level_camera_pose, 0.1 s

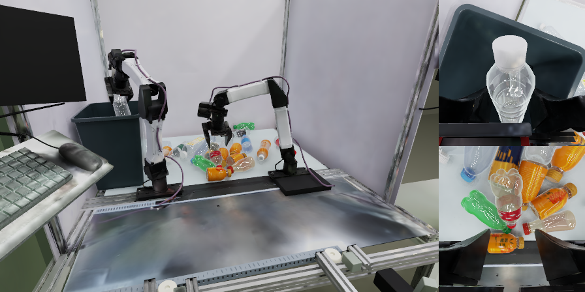R -17 461 1186, -9 88 47, 97 -2 23, 82. L -480 241 1191, -47 68 56, 82 9 57, 56. Camera 608, -1 37 93, 100 2 0
R496615547491588547597498523082 L380560548453568556582509557056

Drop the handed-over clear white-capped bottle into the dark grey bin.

L379566546456575550582509557016
